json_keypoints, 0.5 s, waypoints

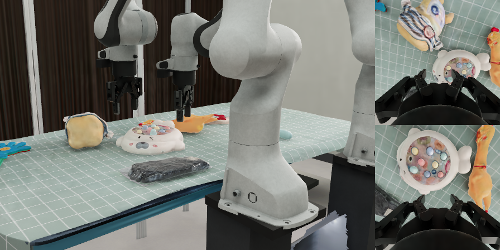R 464 94 97, -1 0 -100, 57 -82 -1, 72. L 535 274 132, 0 -1 -100, 29 -96 1, 72. Camera -596 895 401, 77 -59 -24, -61 -79 1
{"right": {"points": [464.8, 93.7, 216.9, 437.8, 131.6, 97.2, 490.0, 56.5, 96.6]}, "left": {"points": [534.3, 274.9, 251.5, 548.3, 229.9, 132.0, 521.3, 317.7, 131.0]}}

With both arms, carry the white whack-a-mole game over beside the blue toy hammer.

{"right": {"points": [431.6, 119.2, 206.9, 405.3, 157.8, 87.3, 455.8, 81.4, 86.6]}, "left": {"points": [569.8, 277.5, 219.5, 595.7, 238.9, 99.7, 544.4, 315.3, 99.3]}}
